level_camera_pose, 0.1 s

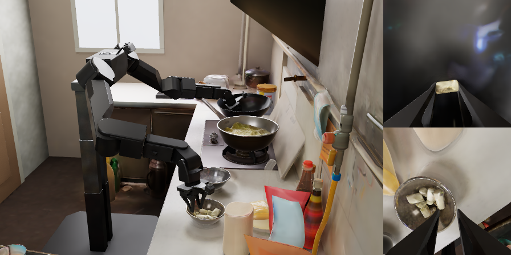R 15 758 1242, 13 98 -14, -77 1 -64, 35. L 288 751 2276, 53 84 13, 23 0 -97, 40. Camera 830, 0 34 94, 100 0 0
R504690560513598486423501436035 L572688819553584513523500403040

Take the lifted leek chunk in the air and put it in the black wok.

R504692562512598487424500435036 L572688818553584513523500403037
